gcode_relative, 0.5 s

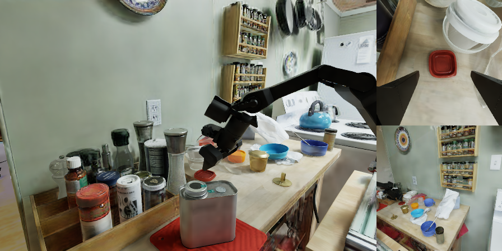R 442 305 60, 51 8 -86, 19 -98 3, 86. Camera 41 759 316, 74 -64 -21, -65 -76 -1

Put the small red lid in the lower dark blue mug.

G91 G1 X9.3 Y5.1 Z-16.4 A0.0 B0.0 C0.0 S86.0
